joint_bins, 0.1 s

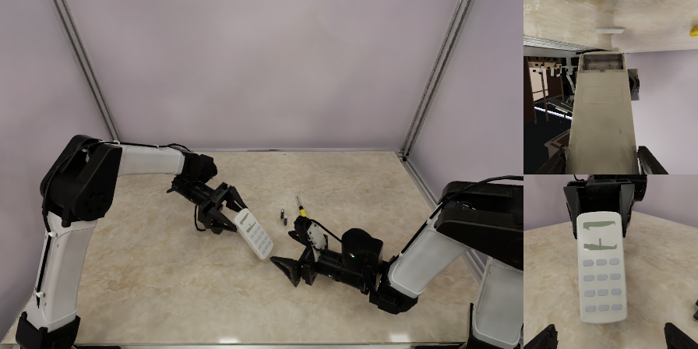R joints 58 105 23 72 0 1, 221 -44 93, 52 83 -19, 84 -53 -3, 82. L joints -28 127 92 -61 76 -84, 277 66 128, -48 -84 -24, 87 -50 0, 53. Camera -166 7 644, 77 0 -64, 0 -100 -1

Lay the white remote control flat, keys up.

128 128 128 128 128 128 235 128 128 128 128 128 128 33
